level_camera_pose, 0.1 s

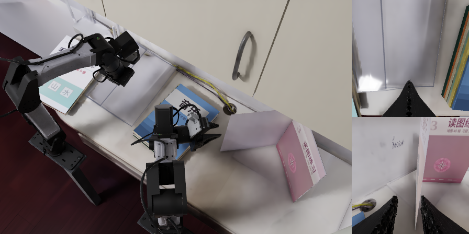R 131 1111 508, 97 16 19, 19 1 -98, 33. L -185 1129 709, 13 98 17, 84 -2 -54, 0. Camera 1266, 0 89 45, 100 0 0
R533778377597516519519501402033 L454782427513598517584498446000

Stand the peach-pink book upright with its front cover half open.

R530771372598515514514496401034
